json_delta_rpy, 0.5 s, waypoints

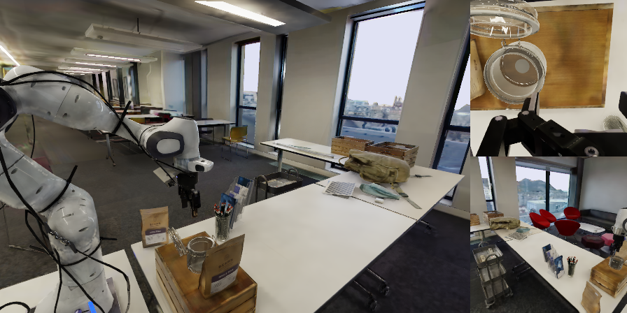R 338 -41 301, 1 -3 -100, 5 100 -3, 87. Camera 14 -739 717, 58 77 -26, 80 -59 3

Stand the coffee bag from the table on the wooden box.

{"arm": {"position": {"x": -26.1, "y": 215.1, "z": -16.1}, "rotation": {"roll": 0.0, "pitch": 0.9, "yaw": -10.3}}}
